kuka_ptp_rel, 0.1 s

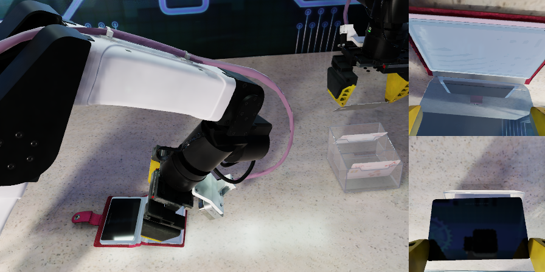R joints -1 111 100 -83 -1 -2, 352 -311 138, -7 2 -100, 3 -100 -2, 84. L joints -57 128 96 -85 -23 29, 227 77 53, 11 58 -81, -99 7 -8, 92. Camera -125 -4 495, 75 -3 -66, -7 -100 -4

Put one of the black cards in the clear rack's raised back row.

R: PTP_REL {A1 -0.02, A2 0.03, A3 0.01, A4 -0.03, A5 -0.06, A6 0.03}
R: GRIP(81.2)
L: PTP_REL {A1 -0.01, A2 -0.08, A3 0.03, A4 0.00, A5 0.01, A6 0.05}
L: GRIP(89.8)
